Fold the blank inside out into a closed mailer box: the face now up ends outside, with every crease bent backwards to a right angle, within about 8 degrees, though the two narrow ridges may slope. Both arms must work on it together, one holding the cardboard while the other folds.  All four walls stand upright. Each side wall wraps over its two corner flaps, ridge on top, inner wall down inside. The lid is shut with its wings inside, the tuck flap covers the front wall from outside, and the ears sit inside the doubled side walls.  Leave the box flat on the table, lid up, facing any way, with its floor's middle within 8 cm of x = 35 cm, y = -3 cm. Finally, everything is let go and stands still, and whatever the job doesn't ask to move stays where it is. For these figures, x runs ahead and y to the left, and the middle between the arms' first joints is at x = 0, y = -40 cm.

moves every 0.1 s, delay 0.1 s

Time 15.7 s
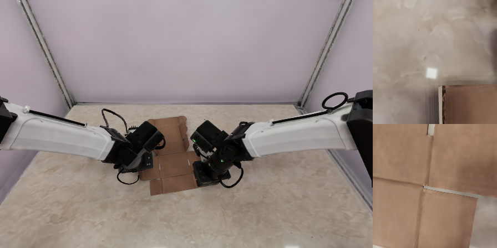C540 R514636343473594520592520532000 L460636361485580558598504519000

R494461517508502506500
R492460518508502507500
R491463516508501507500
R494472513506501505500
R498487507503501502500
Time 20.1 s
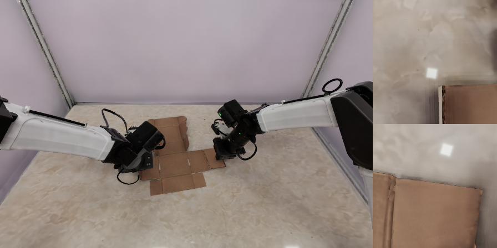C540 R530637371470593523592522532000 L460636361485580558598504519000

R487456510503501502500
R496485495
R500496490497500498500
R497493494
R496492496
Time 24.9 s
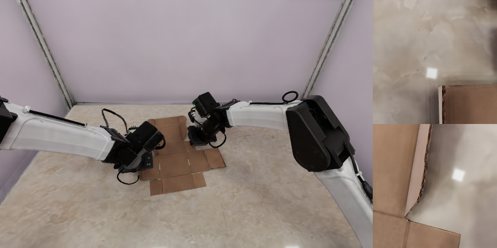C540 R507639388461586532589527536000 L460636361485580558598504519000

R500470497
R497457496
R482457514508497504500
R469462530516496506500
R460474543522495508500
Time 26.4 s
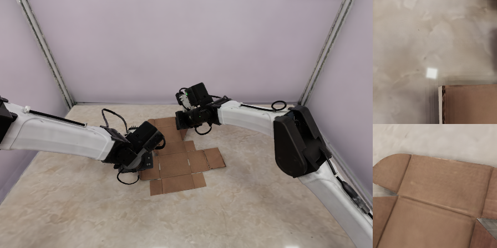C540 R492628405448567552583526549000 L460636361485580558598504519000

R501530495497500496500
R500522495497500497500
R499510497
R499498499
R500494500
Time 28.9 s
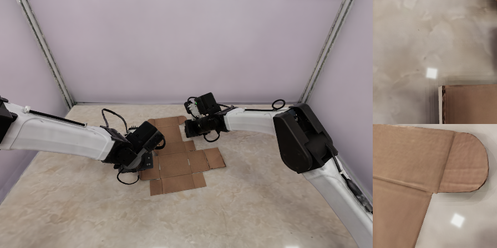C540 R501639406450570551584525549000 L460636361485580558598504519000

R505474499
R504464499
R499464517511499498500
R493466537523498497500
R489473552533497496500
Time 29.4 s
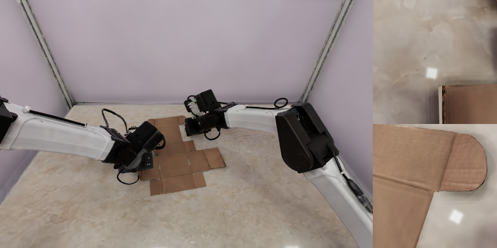C540 R501635407451570552584522550000 L460636361485580558598504519000

R489491559537497494500
R497524541526498493500
R504544523514499493500
R510542510506500495500
R510529509505500498500
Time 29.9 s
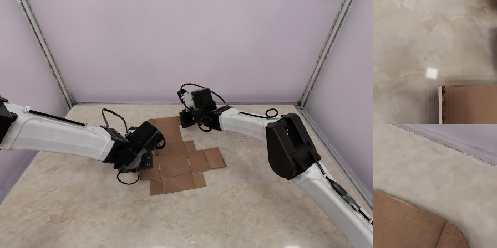C540 R496632420450553569582502557000 L460636361485580558598504519000

R510523508504501499500
R510526506
R509529504
R508530502
R509519501
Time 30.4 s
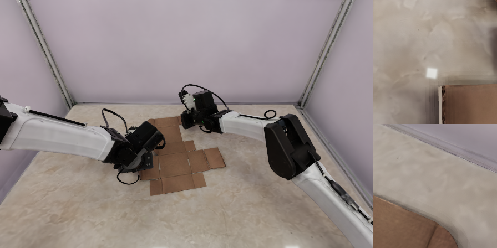C540 R497633422450549571582499557000 L460636361485580558598504519000

R510507501
R511492502
R512476503
R511475503
R509473504
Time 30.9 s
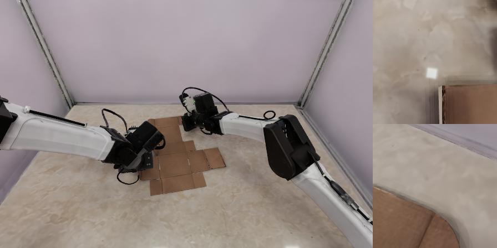C540 R499636421452552570582499557000 L460636361485580558598504519000

R506472504
R504476504502500502500
R504478503
R504478504503500502500
R503478504503500502500
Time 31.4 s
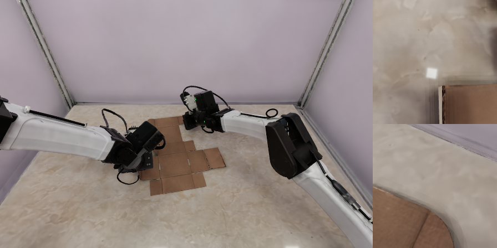C540 R500634422452553570582499557000 L460636361485580558598504519000

R502483503503500502500
R501494501
R500505499
R499512498
R499510499
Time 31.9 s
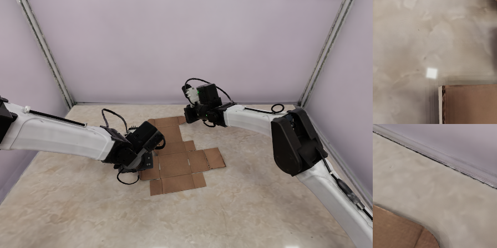C540 R501627423452550572583499556000 L460636361485580558598504519000

R498507500
R498506500
R498507499
R499507499
R499508499
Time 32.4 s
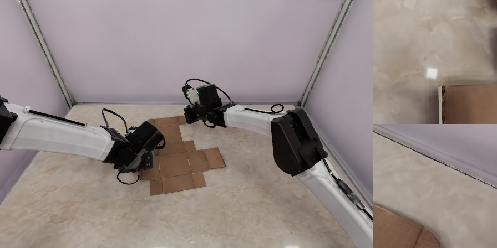C540 R501627423452549572583499556000 L460636361485580558598504519000

R500508499
R500508499
R501508499
R516492492 L508486504501500497500
R532476485 L516473508501501494500
R545457478 L524460513502501490500
R549417484505500503500 L532448518503501487500
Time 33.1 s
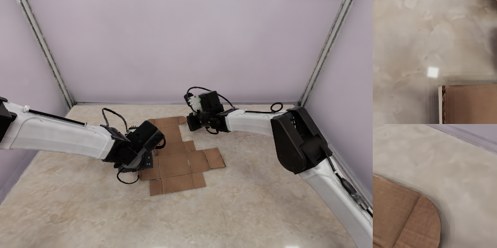C540 R506636417454558567582499557000 L461635361485580558598504519000

R543392486512500508514 L534443518503501485500
R538396479513498508506 L534441516503501485500
R531423464511495508508 L532442514503501485500
R527448454509492507500 L531442513502502485500
R522465445508490507509 L530442511502502485500
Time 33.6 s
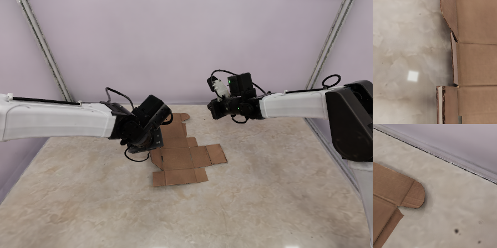C540 R525611408452552571583500556006 L471618369496579561598491518000

R519469442509489508507 L530441509502502485500
R518463442511490509511 L525443505501503487500
R517457443513490510508 L522444502501505490500
R517455443514490511511 L516445497500508494500
R517458442513489511507 L513444493499510497500
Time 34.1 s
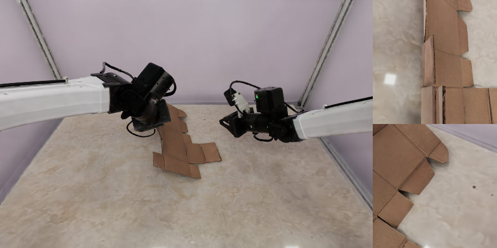C540 R535608383442548566576503565021 L479599373508577563596478515000

R518464441512489510511 L509443488499512499500
R518468440511489509508 L506442486499513501500
R517471438511489509512 L504445483498514502500
R517473437510489509507 L503445482498514503500
R518475437509489508511 L503451482498515503500
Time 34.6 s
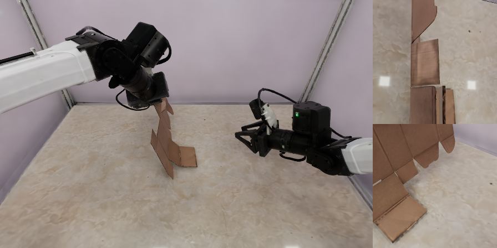C540 R544600359430534563568504574038 L481577371515576563597476506000

R518477437509489508507 L503460481497515504500
R518480436508489507511 L501471478498520507500
R519486434506489506507 L500476477499524508500
R519493434503489505512 L499483476501530510500
R519499433500489504508 L499482476504535510500
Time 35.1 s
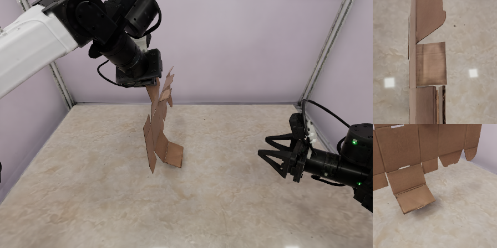C540 R554590335420516558559499581054 L481564366521578559598482489000

R512508453496491501505 L499480476507538508500
R504516472492493499500 L496476475509539507500
R499522490489495497500 L495472475511540505500
R498526497487497496500 L498469477512541503500
R499518498491499497500 L501473478511541504500
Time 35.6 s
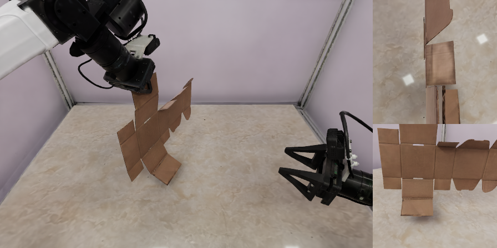C540 R558586322415509552552496585059 L478564358530582549587498451000

R500513498493499498500 L503476479511542504500
R500510499495500499500 L504480479511541504500
R500506499497500499500 L504479480512542503500
R500504500 L506478483516541500500
L508477486518541497500
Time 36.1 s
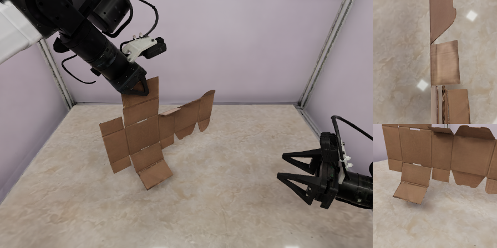C540 R558590321415514551552500586059 L477563354540583539558510419000

L511477489520540495500
L515475495522540492500
L519476499523540491500
L520477500523541491500
L521476499524541491500
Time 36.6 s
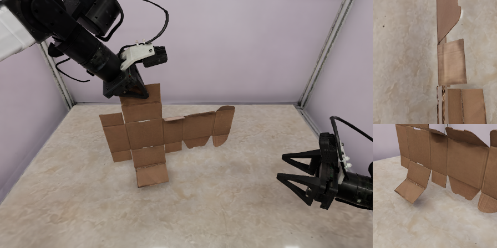C540 R558590321415515551551501586059 L477564353552579532520524405000

L521477498523541491500
L522481499522541491500
L522485500521541492500
L522486502521541492500
L521485500521542492500
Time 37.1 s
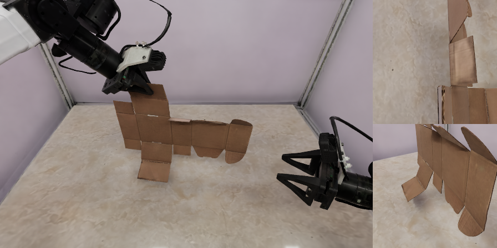C540 R558590321415515551551501586059 L481563355565572523482544412000

L516484495516532492500
L511485491510522493500
L507486488505514493500
L506485489502510493500
L506485490501508493500
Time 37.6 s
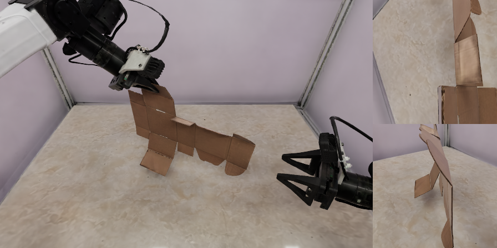C540 R558590321415515551551501586059 L484563357571569514460556427000

L506485491501506493500
L506486493500505494500
L504489495500503495500
L503491497500502496500
L501498499
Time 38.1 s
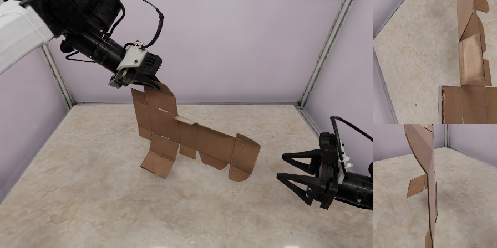C540 R558590321415514551552500586059 L486559355575565511459559430000

hold
hold
hold
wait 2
R493499501500501501500
R485498502499503501500
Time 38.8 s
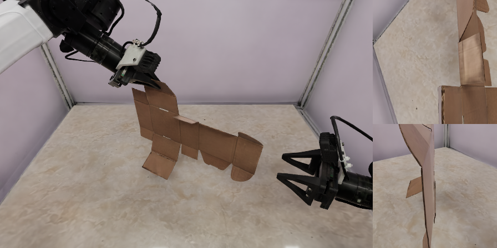C540 R558590321415514551552500586059 L486559355576564510459559430000

R479497502498505501500
R479495505498507502500
R481494515499509502500
R481492523501509503500
R479491527502508503500
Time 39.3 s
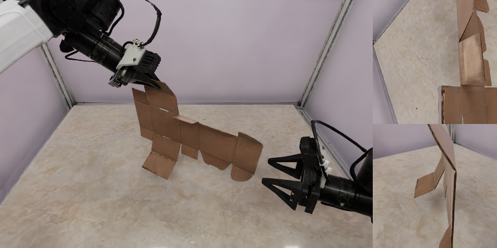C540 R549593320415518550551502586059 L486559355576564510459559430000

R476485526504506505500
R476474524506504507500
R476466523508503509500
R479465521508503509500
R480470518507502508500
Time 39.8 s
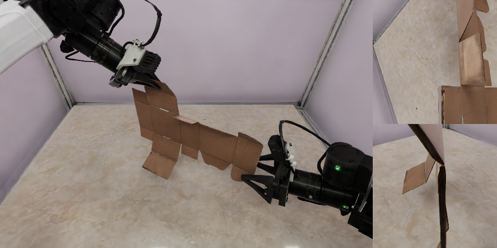C540 R541599327419524553555503583059 L486559355576564510459559430000

R483474514506502508500
R484475513505501507500
R486475511505501507500
R487475511505501507500
R489476509504501506500
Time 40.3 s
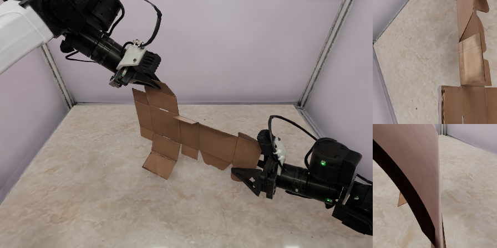C540 R536598331419521554556502583059 L486559355576564510459559430000

R490478508503501506500
R492478506503501505479
R493479505503500505479
R494481505503500505468
R494481505503500505480
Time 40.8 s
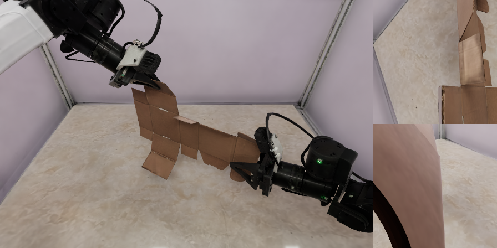C540 R534597332419520555556502583036 L486559355576564510459559430000

R494481504502500505481
R494481504502500505492
R495483503502500504495
R497489501501500503500
R499496500
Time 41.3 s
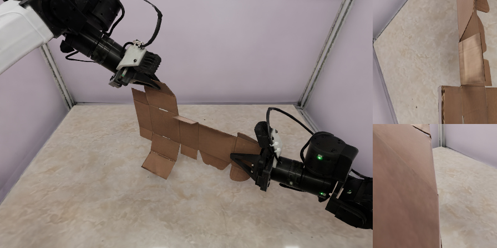C540 R533593333418516555556502583014 L486559355576565510459559430000

hold
R501499500500501500495
R501499500501500500495
hold
hold
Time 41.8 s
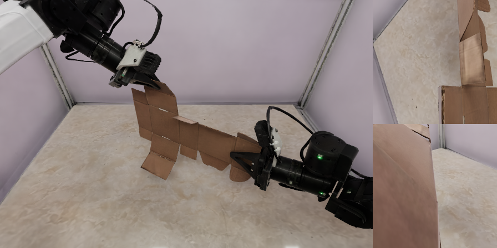C540 R533593333418516555556503583009 L486559355576565510459559430000

hold
hold
R501500500501500500492
R500500500500500500492
hold
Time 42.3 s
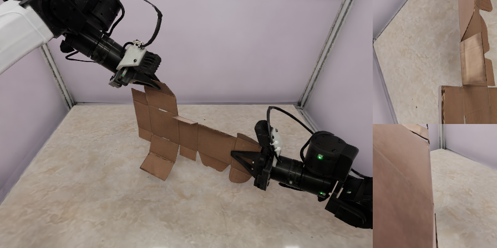C540 R533593333418515555556503583001 L486559355576565510459559430000

hold
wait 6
R489500518505498497500 L487500513
R478500536510497494500 L473501526
R468500552514495491500 L460501538
R465502557516494489500 L455503540
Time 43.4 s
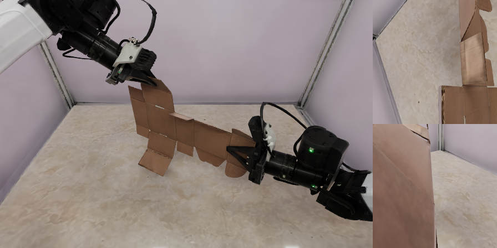C540 R529592339418515555556498583001 L481559360576564512461560430000

R477505535520495487500 L466507517499503501500
R487507515522496486500 L476511494498503502500
R496510499524496484500 L483512476496503503500
R498502497528497486500 L487501477503502502500
R498499497530498486500 L491496482508502501500
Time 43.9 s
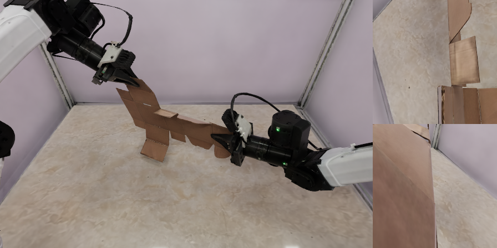C540 R522595351418517555550472582001 L470564366576565508462554425000

R498503496529499485500 L492500485506502501500
R497508496529498485500 L493506488505501500500
R497512497528498484500 L494511491505501500500
R498515498528499484500 L494516491505501500500
R499514498528499484500 L495515492505501500500
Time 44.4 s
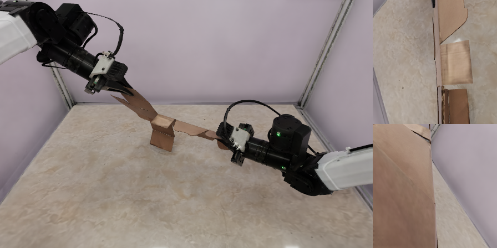C540 R522596351420512558541440569001 L467568360576565508460555427000

R499514499529499485500 L496513493506501500500
R499513499529499485500 L496513493506501500500
R499516499527499486500 L496516494506500500500
R500518498525499487500 L496518493505501500500
R500520497524500487500 L497520494505501500500
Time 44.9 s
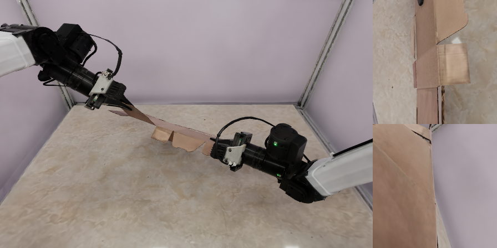C540 R521601352420508560527416546001 L465578357575565508460555427000

R500521497523500488500 L498520495505501500500
R500516496517500491500 L499511497505501499500
R500510497511500494500 L499501499506501499500
R501504496506500497500 L500492500506501499500
R501503496503500499500 L500490499505501499500
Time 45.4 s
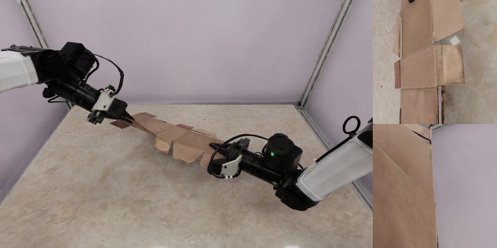C540 R521606352420504560517405528001 L464586356575565509460556427000

R500505495 L500492498504501500500
R500507495 L499494497503501500500
R500507495 L499495497
R500508497 L499497498
R501509498
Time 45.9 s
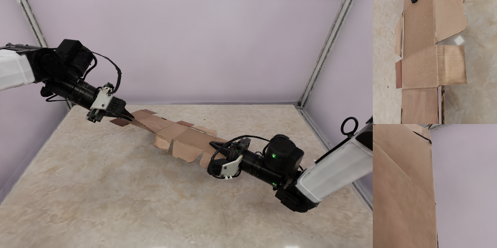C540 R521605351421500561518405524001 L464584356576564510461558429000

R501509499498500497500
R501509499498500497500
R501508499498500498500
R501508500498500498500
R500507500498500498500
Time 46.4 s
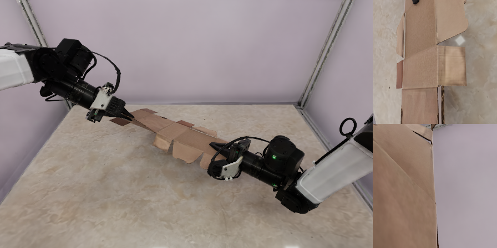C540 R521605351421501561518404524001 L464584355576564510460559430000

R500505500
R500504500
R500504500
R501504500
R501503501
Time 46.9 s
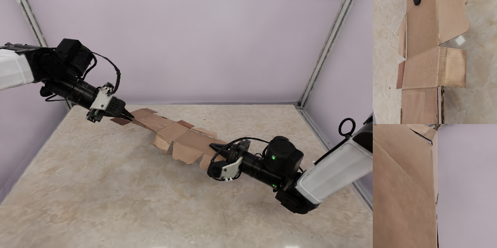C540 R521606351421502561517405525001 L464584355576564510460559430000

R501502501
R501502500
hold
hold
hold
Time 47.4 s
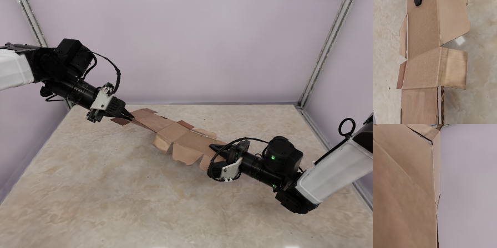C540 R521607351420503560516405525001 L464584355576564510460559430000

R501503502504500497500 L503506505498499502500
R502505504509500494500 L506511510495499503500
R503507505513500492500 L508516516493499504500
R503508506516500491500 L510519522492499504500
R501506501514500494500 L505521514493499503500
R497504496510500497500 L499520503495499501500
